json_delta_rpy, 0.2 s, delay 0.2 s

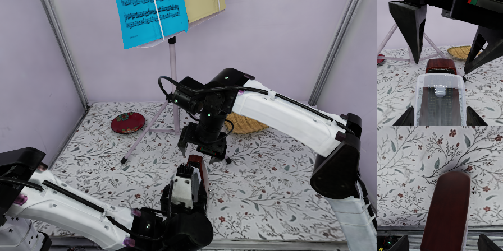R 234 1 194, 11 21 -97, -20 -95 -23, 71. L 163 21 169, 97 -19 -12, -19 -98 2, 55. Camera -177 10 653, 76 3 -65, 3 -100 -1

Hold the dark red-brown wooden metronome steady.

{"right": {"position": {"x": 0.2, "y": 0.2, "z": -2.4}, "rotation": {"roll": 0.1, "pitch": 0.5, "yaw": 0.0}}, "left": {"grip": 0.57}}
